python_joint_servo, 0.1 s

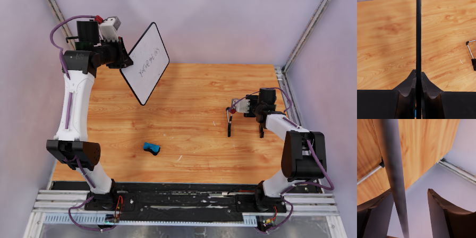R joints -1 91 50 1 1 -91, 434 -352 97, 75 -3 -66, 66 0 75, 47. L joints -3 98 121 -56 24 -5, 431 214 367, 73 -44 -51, -32 -89 31, 5. Camera -169 29 956, 51 0 -86, 1 -100 0
right.servo_j([-0.012, 1.594, 0.872, 0.013, 0.022, -1.584])
right.gripper.move(0.047)
left.servo_j([-0.045, 1.719, 2.117, -0.985, 0.419, -0.095])
left.gripper.move(0.005)

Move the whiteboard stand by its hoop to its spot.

right.servo_j([0.016, 1.448, 0.847, -0.113, 0.043, -1.566])
right.gripper.move(0.055)
left.servo_j([-0.055, 1.698, 1.963, -0.866, 0.477, -0.085])
left.gripper.move(0.000)
